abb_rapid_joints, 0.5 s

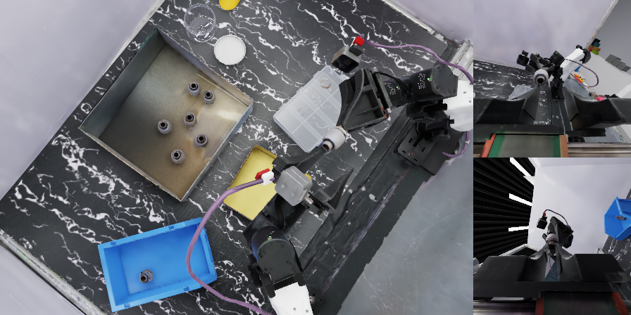R joints 29 57 17 66 -23 103, 213 -73 339, 54 74 40, 21 34 -92, 18. L joints -33 73 47 45 60 -38, 189 -5 350, -8 -98 17, -93 14 35, 55. Camera 274 166 1027, 8 -11 -99, -80 -59 0
T_ROB_R: MoveAbsJ [28.8,57.5,17.4,66.2,-22.6,103.1], vmax, fine, tool0;
T_ROB_R: g_MoveTo 18.0;
T_ROB_L: MoveAbsJ [-33.0,72.6,47.3,45.0,60.2,-38.3], vmax, fine, tool0;
T_ROB_L: g_MoveTo 55.4;

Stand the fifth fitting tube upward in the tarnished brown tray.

T_ROB_R: g_MoveTo 0.0;
T_ROB_L: MoveAbsJ [-32.1,72.9,47.8,44.0,53.8,-38.5], vmax, fine, tool0;
T_ROB_L: g_MoveTo 55.6;
